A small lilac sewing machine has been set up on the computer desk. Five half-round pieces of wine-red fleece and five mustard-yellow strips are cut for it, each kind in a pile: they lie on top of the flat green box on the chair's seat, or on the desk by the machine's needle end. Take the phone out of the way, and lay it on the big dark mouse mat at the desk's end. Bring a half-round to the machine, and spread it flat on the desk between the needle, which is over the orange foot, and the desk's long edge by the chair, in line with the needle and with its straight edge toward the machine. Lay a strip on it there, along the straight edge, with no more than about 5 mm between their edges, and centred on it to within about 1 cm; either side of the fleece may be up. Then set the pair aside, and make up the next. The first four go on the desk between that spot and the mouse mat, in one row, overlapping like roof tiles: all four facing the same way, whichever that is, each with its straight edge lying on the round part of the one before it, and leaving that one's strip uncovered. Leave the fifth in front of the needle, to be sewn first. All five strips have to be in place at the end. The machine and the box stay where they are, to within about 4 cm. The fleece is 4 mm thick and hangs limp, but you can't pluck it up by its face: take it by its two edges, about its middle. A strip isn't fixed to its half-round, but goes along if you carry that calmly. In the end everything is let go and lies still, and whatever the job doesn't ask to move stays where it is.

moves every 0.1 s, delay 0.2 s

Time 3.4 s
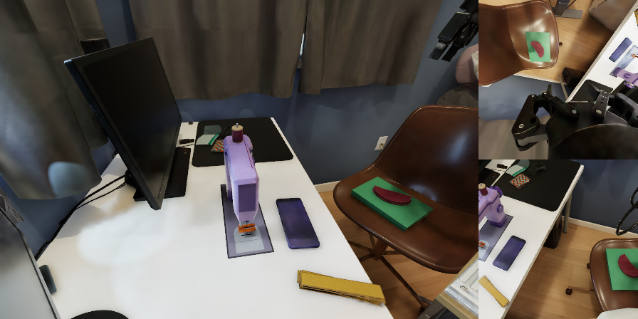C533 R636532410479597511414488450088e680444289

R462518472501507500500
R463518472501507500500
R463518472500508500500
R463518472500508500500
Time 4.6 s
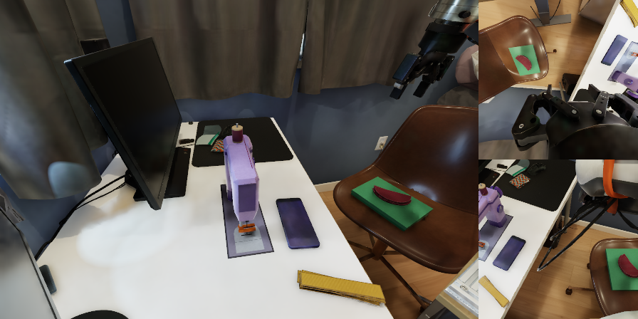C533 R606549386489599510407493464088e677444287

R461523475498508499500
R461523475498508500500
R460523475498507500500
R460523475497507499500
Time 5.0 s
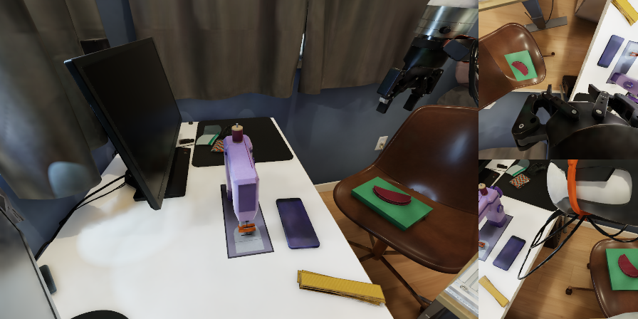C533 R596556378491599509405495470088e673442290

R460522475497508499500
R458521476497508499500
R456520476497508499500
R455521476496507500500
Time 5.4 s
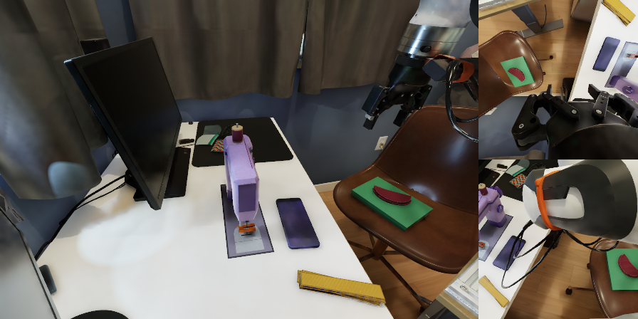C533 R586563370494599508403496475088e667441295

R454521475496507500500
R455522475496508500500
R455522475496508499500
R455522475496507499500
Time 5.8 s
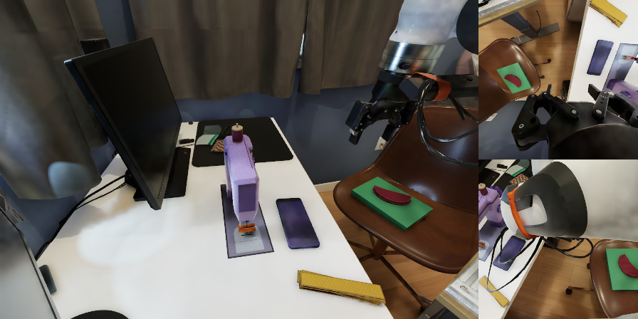C533 R576569362496600506402497480088e660440301

R455522477497507498500
R455523479497507498500
R454525482497507499500
R454527484497507499500
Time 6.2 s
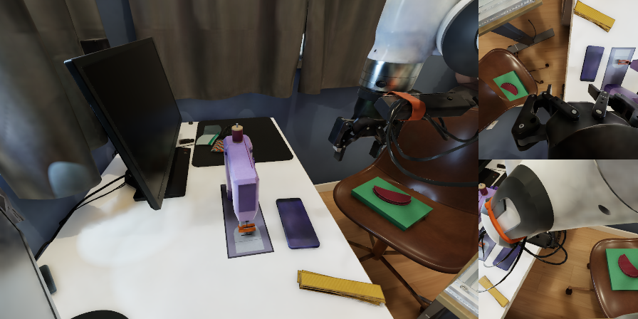C533 R565575353498600504401499486088e652440310

R454529488497507499500
R455529491497506499500
R463523494497505500500
R466521496497503501500
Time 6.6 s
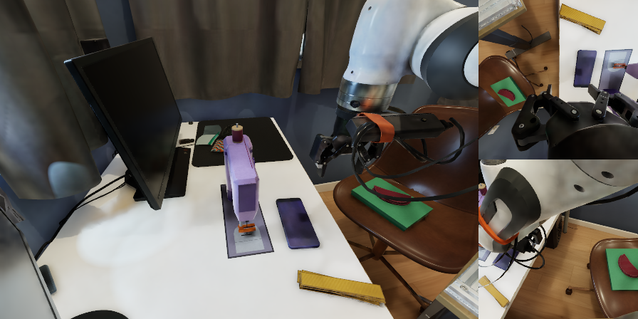C533 R555582348501600503400501491088e642442320

R470517497498503501500
R473515498
R476512498
R481510500
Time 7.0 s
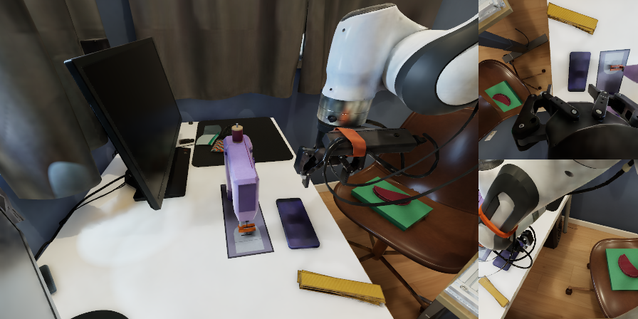C533 R548588346501600500400501492088e635446330

R483508501
R485507502
R485506503
R485506502
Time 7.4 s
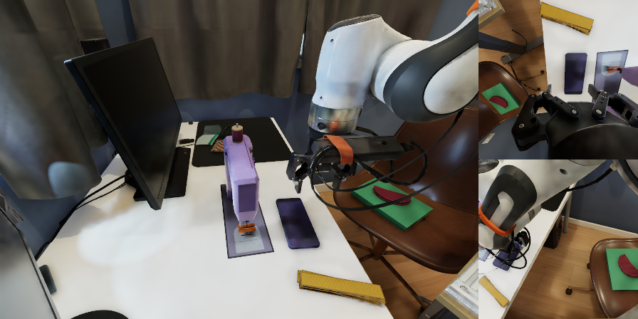C533 R544591345501600499400501493088e631448334

R485507502
R487506502
R489504503
R491502503
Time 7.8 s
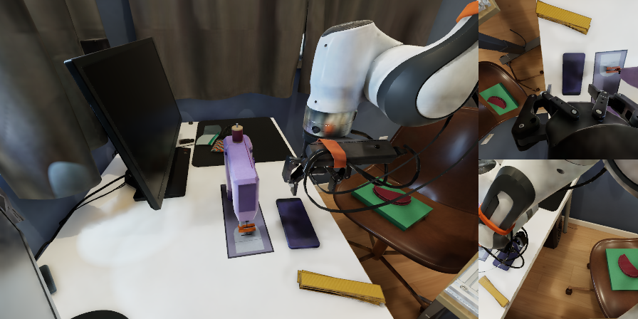C533 R542593345501600499400501493088e630450335

R493501504
R494500504
R494500503
R495500502
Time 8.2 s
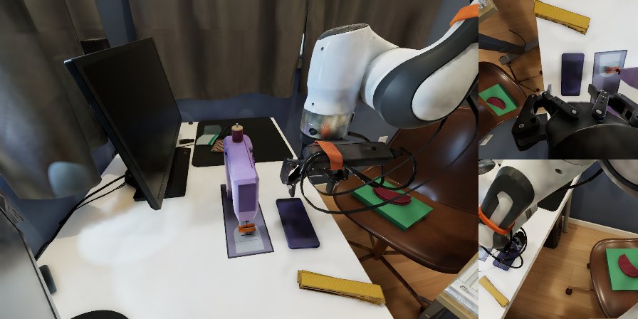C533 R541593345501600499400500493088e629450336

R496500501
R498500501
hold
hold
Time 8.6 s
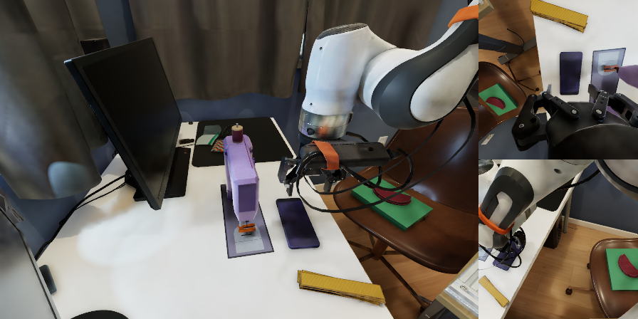C533 R540593346500600500400500494088e628451336

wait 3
R497508499
R494516499
R491526499
R489534499
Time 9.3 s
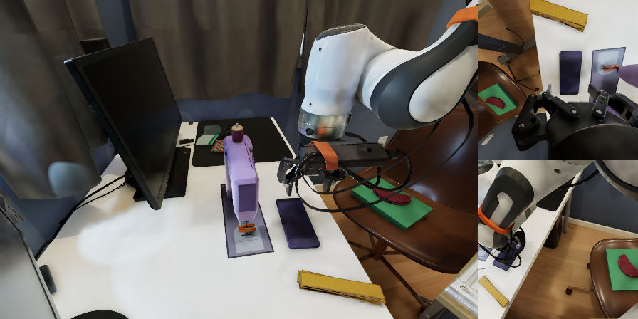C533 R539594346500600501400500494088e627452337

R489539499
R490538499
R491531499
R493525500
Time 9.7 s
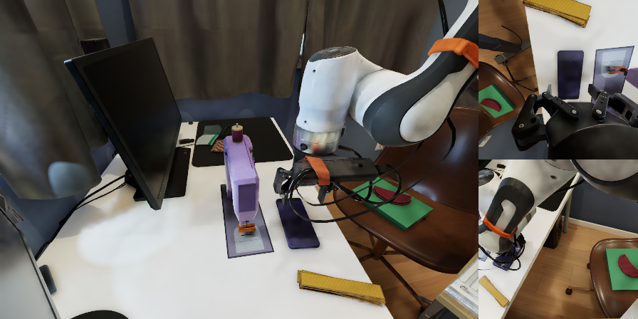C533 R538604346500600501400500494088e621457340

R494520500
R495516501
R496513501
R497509501
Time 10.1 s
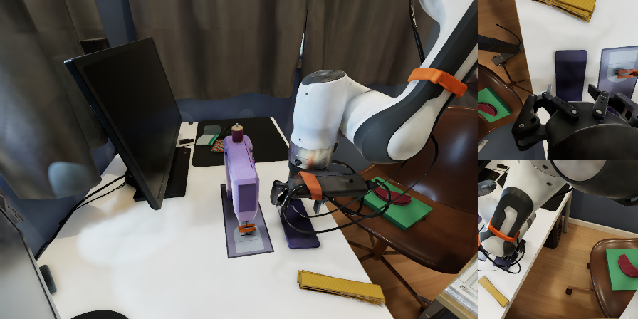C533 R536612345500600500400500494088e616462343

R497508501
R498507500
R498508500
R498509500
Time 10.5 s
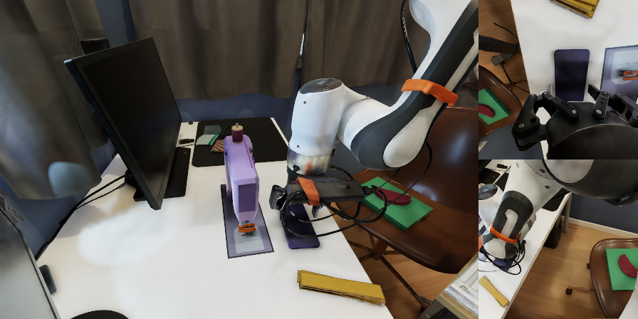C533 R536615346500600500400500494088e614464344

R498507500
R498504501
R498501501
R498499501
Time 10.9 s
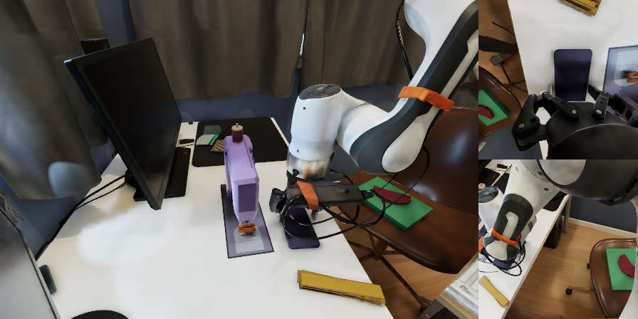C533 R536617345501600500400501494088e613465344

R498498501
R498499500
hold
hold
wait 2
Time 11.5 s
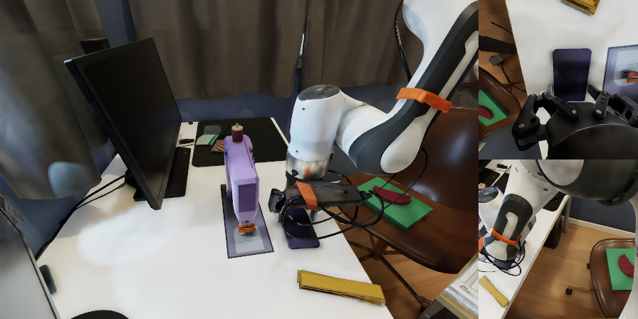C533 R536617345500600500400500494088e613465344

hold
R500499501500500500475
R500499500500500500475
R500499500500500500479
R501500500500500500489
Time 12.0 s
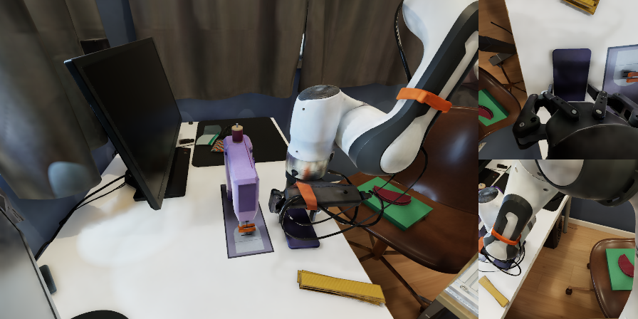C533 R535617346500600500400500494076e613465344

R501500500500500500488
R501500500500500500488
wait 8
R501489500
R501478501
R502466510
R504455518
R508459530
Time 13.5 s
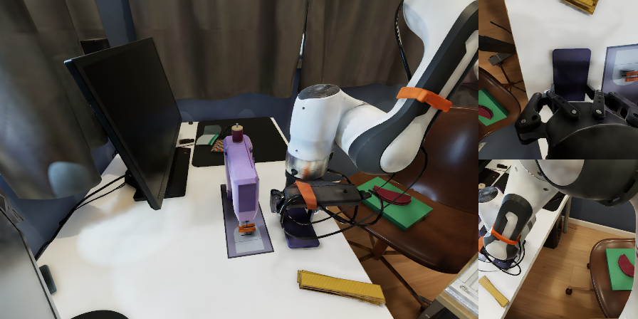C533 R534615346499600500400499495076e614464344

R512467538499498498490
R514479542499497497490
R512487542498497497490
R507491542497497497490
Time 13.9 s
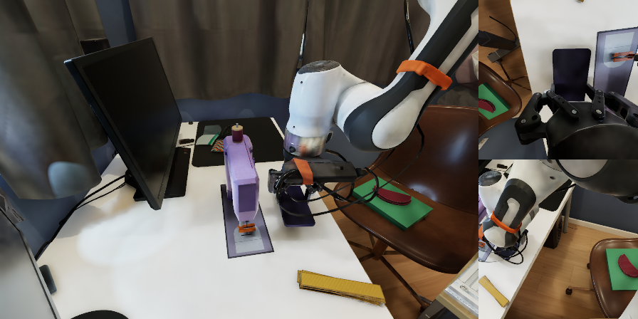C533 R535606358498600502400498496076e619460345

R502493543497497498490
R498494544497497498490
R496497545497497498490
R494498545497497498490
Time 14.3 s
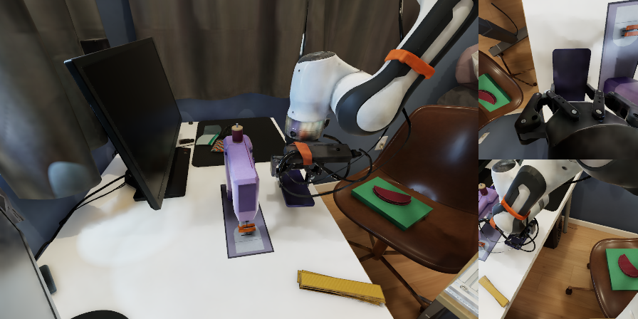C533 R537604372499600503400499495076e621461349

R493499545496497498490
R492499545496497499490
R491499546496498499490
R491499546496498499490
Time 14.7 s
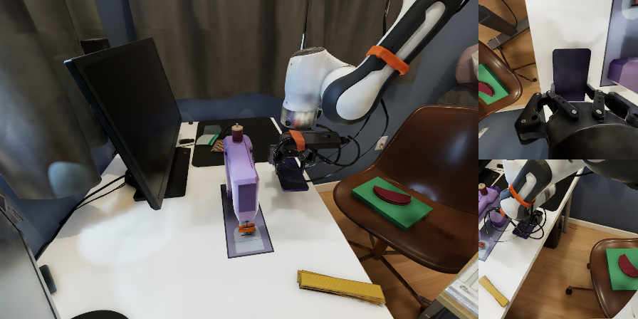C533 R537604388499600504400499494076e622464354

R491499546496497499490
R491499545495497499490
R490499545495497499490
R490499546495498499490
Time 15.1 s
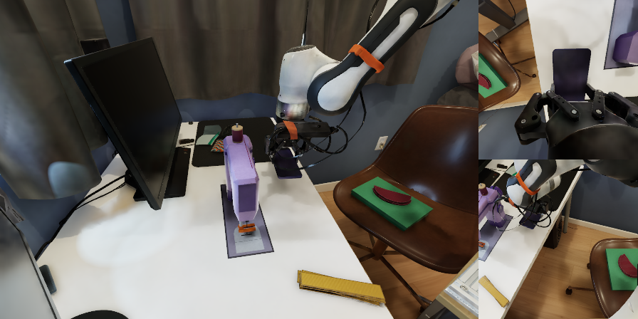C533 R536604401499600504400499494076e621468358

R490499546495498499490
R490500546495497499490
R489500546495497500490
R489500547495497500490
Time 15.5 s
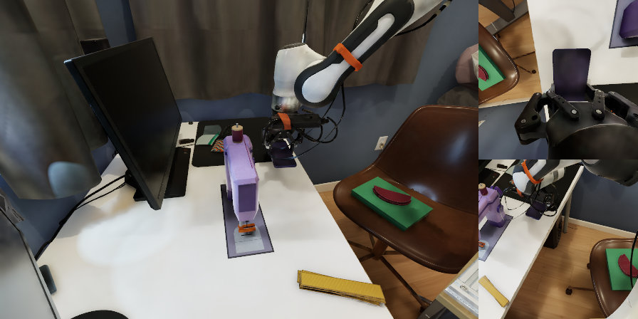C533 R535604416500600504400501494076e620474363

R489499547495497500490
R489499547495497500490
R489500547495498501490
R489505546495498501490
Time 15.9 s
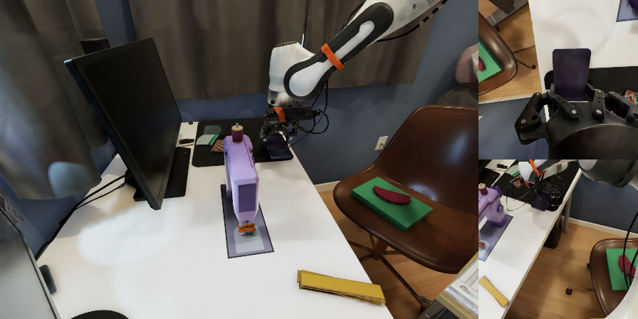C533 R533604432501600504400501493076e618482368

R489509542495498501490
R490509531495497501490
R490514521495497501490
R491516513495498501490
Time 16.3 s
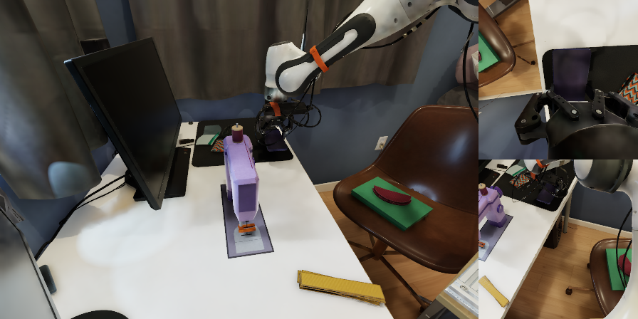C533 R532606444501600504400502493076e616491372

R492516509495498501490
R493515507495498501490
R494509504495498501490
R495507502495498501490
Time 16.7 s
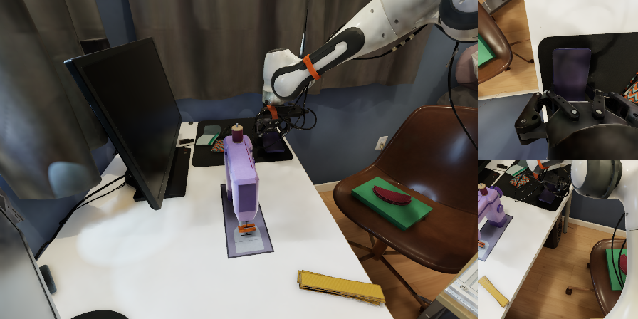C533 R531612447501600504400501493076e615498374

R496505500496498501490
R497504499496497501490
R497505498496497501490
R497506499496498501490
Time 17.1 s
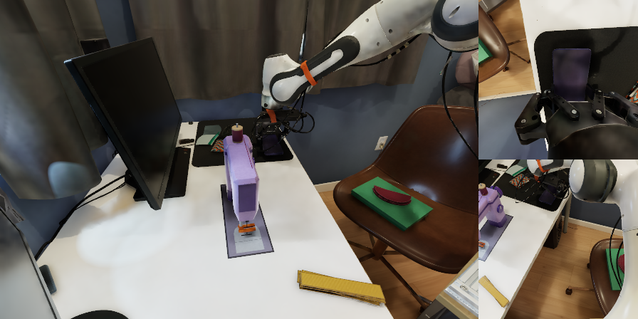C533 R531615448501600503400501493076e614502374

R496504499496498501490
R496503499496498501490
R496502499496498501490
R497501499496498501490
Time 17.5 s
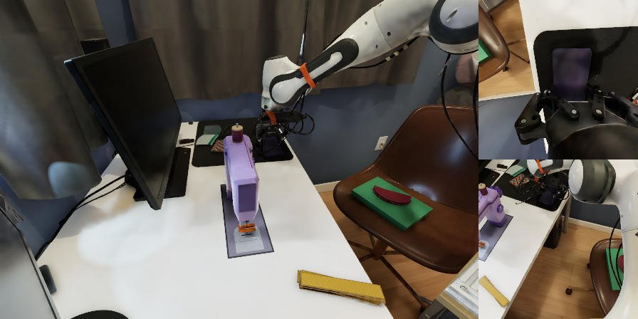C533 R531616448501600503400501492076e614503374

R497501499496498501490
R497501499496498501490
R498501498497498501490
R498501498
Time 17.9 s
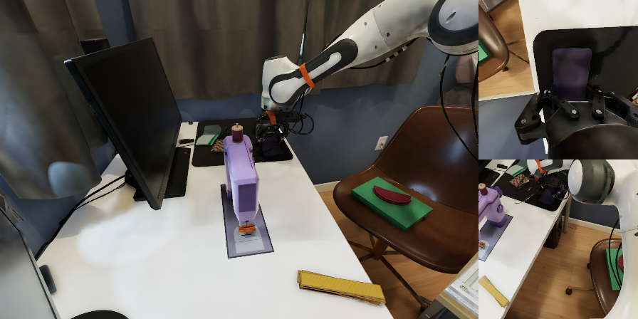C533 R530616448501600502400501492076e613504374

R498501498
R499501498
R499501498
R499501498
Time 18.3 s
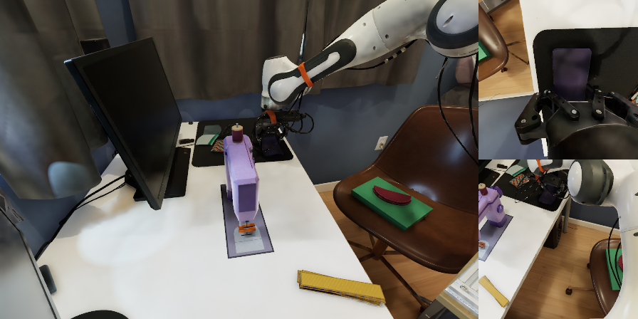C533 R530616448500600500400500491076e613505375

R499501498
R499500498499500500514
R500499498499501500514
R500489499500501500514
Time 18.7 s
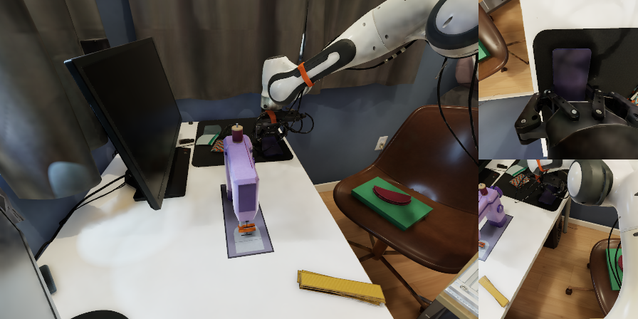C533 R530616448500600500400500490076e613505374

R502478500500501500505
R512466501
R523456499500500499500
R538459495500498498500
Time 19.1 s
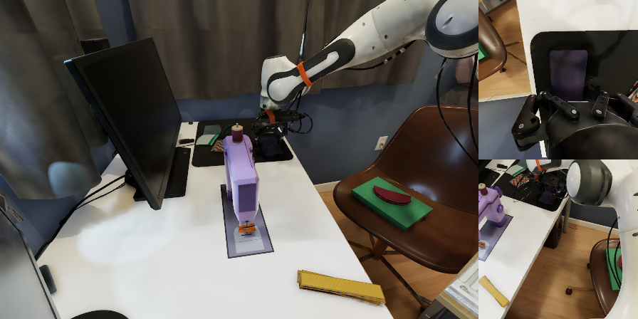C533 R528614448499600500400499491089e613503374

R552466490499496498500
R561477486499494498500
R564485484500493499500
R563490481500492500500
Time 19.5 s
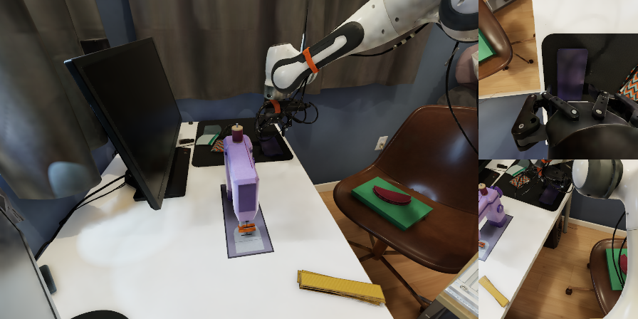C533 R538605449500600500401500487089e618493374

R561491479500491500500
R560492477500490500500
R558492477501490500500
R557494478501490501500
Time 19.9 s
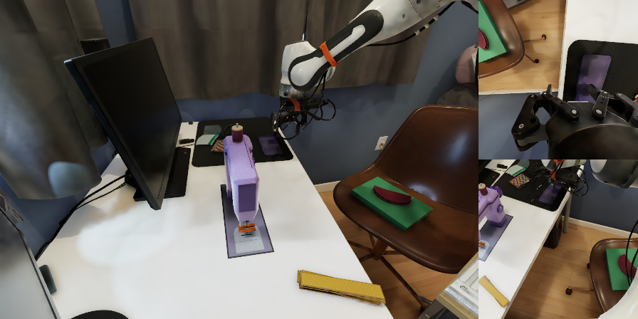C533 R551606448501600499402501479089e625484374

R557496478501490501500
R556498478501490501500
R556500479502490501500
R554502479502490501500
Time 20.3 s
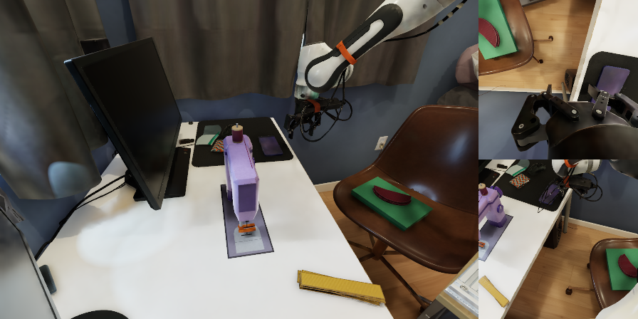C533 R565607446501600498404500470089e632477373

R553504479502490501500
R552506479502489500500
R551508480502489500500
R550510481503489500500
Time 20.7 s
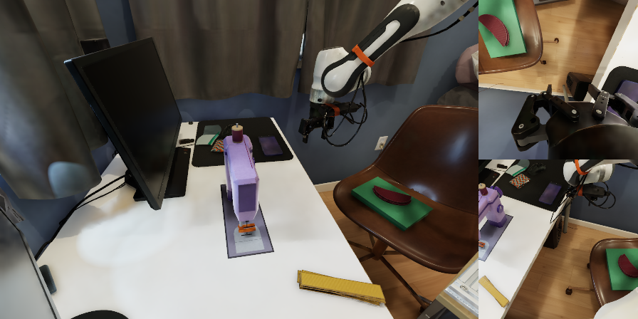C533 R579611443500600497407499462089e638473373

R550511482503489500500
R550512483503489500500
R549512484503489500500
R548512484503488500500
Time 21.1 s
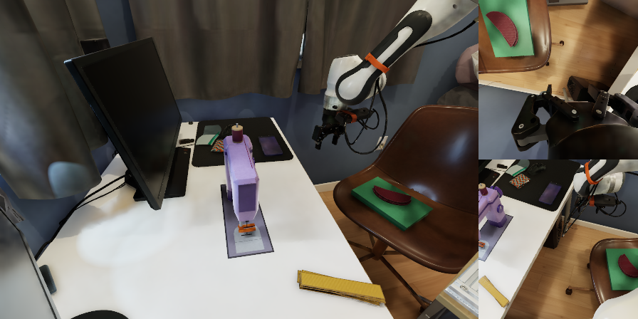C533 R592618441500600497411499454089e643472374

R547513484503488500500
R546514484503488500500
R545515484503489501500
R544516484503489501500
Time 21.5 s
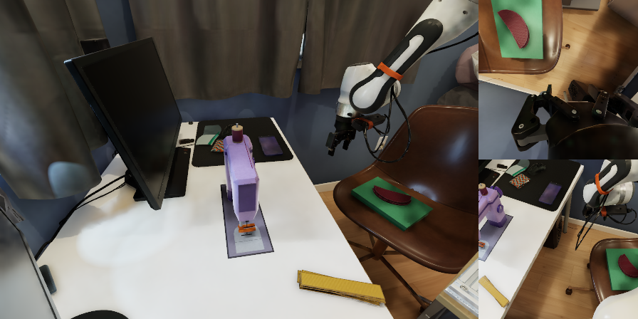C533 R605624439501600498416500445089e647472376

R543518484502489501500
R542519484502489501500
R541519484502489502500
R540519484502488502500
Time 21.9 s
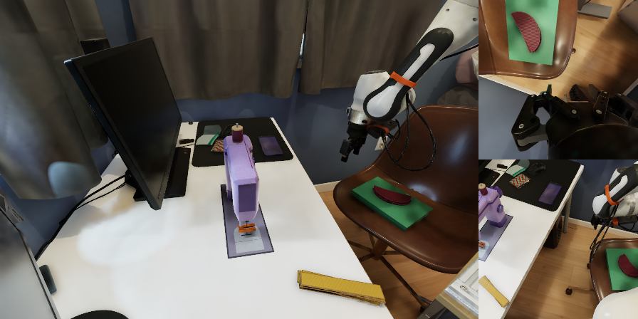C533 R618630437502600498422500438089e652474378

R539518484502488502500
R539518484502489502500
R537518484502489503500
R537518484502489503500
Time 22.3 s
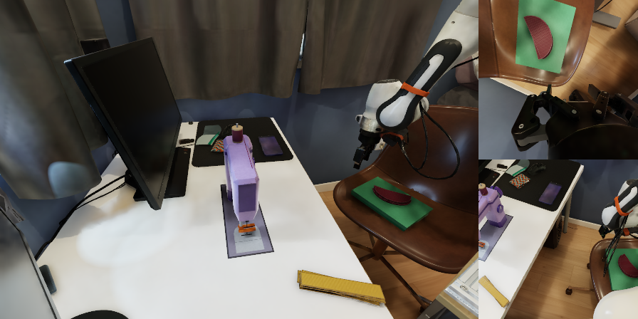C533 R631637435502600498428501430089e657477381

R536518484502489503500
R536518484502489503500
R534518484501489503500
R533517484501489503500
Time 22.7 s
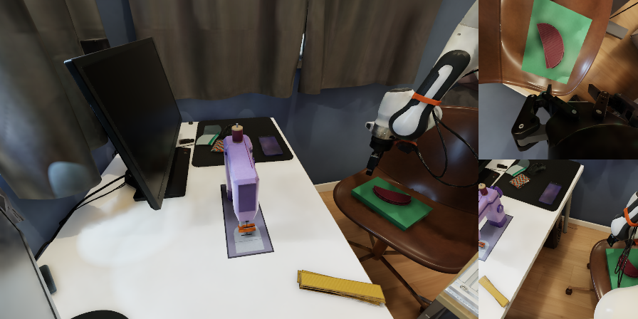C533 R644644433503600499435501424089e662481383

R529516485502490503500
R520511489502492504500
R515509490502494504500
R510507493502495504500
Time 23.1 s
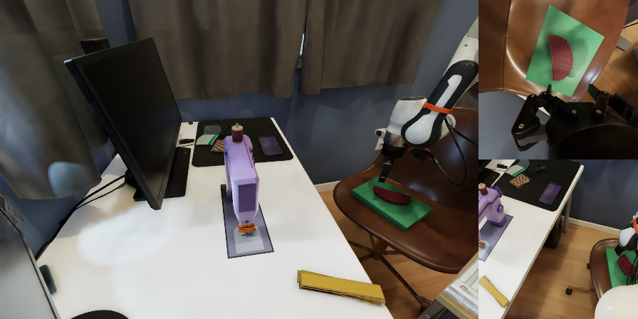C533 R656651430503600498442500419089e667485385

R509506494502496503500
R507505495503497503500
R504504495503497503500
R501504495502498503500
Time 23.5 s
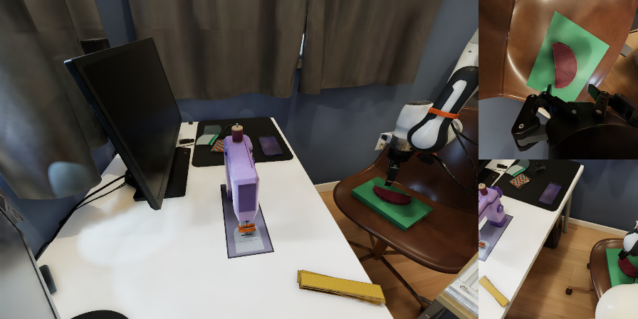C533 R661654429503600498444500417089e670488386

R499504495502498503500
R498504496502498504500
R498504496502498504500
R499504496503498504500
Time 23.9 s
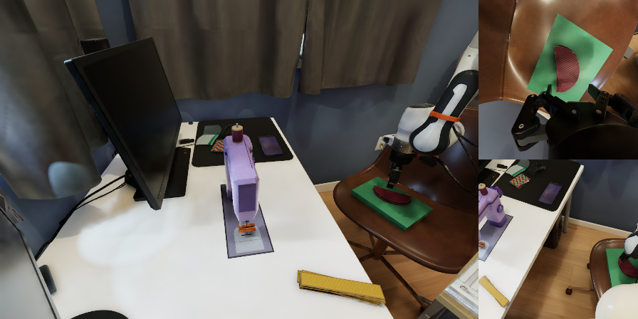C533 R663656429503600498445500417089e671490387

R497501496503498504500
R496499496503498504500
R494497496502498503500
R493495496502499503500
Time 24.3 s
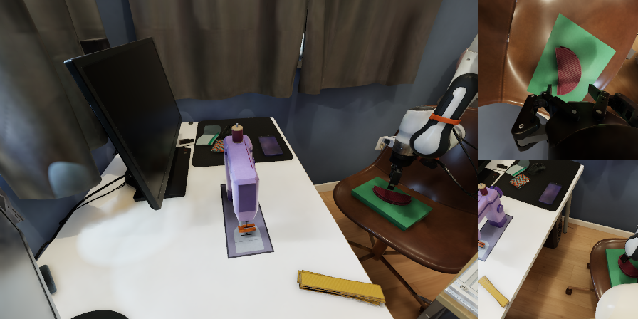C533 R665658429503600498445500416089e671491388

R493495496502499503500
R493495496502499503500
R494495495502499503500
R496496494
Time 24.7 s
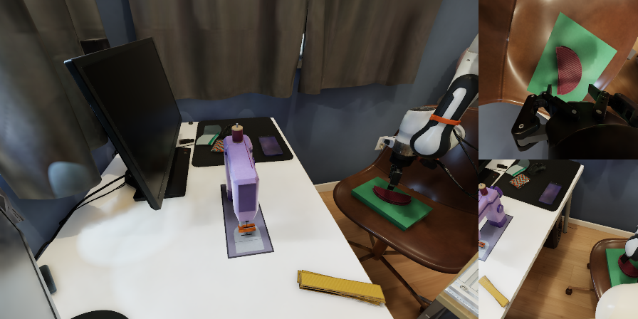C533 R664658429502600499447501415089e672492388

R496496493
R497496495
R497496498
R498496500
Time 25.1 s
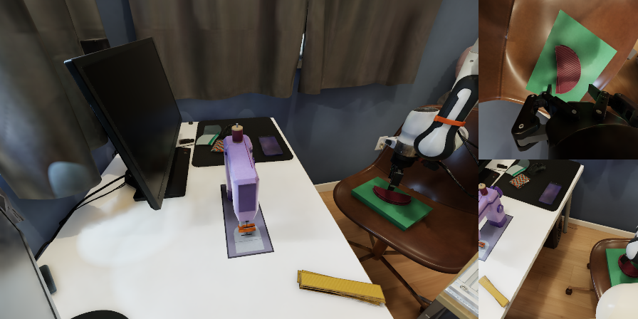C533 R663658428500600500447500415089e673492388

R499496501
R501496500
R501498500
R502499499
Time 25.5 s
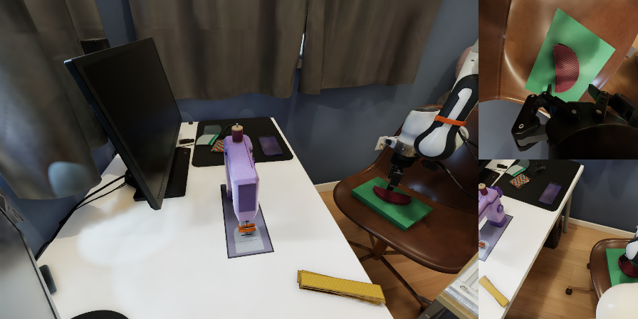C533 R663657428500600501446500416089e673491388

hold
R502501499
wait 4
R507508495499497499500
R513515490499494499500
R512515491500494500500
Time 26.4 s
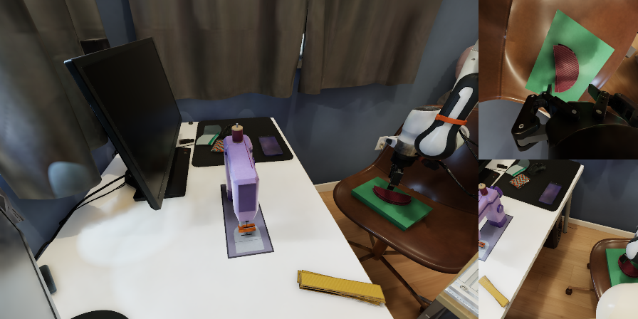C533 R663657427500600500447500415089e673491388

R512521492500494500500
R508524495501493501500
R506525498502493502500
R505525501502493502500
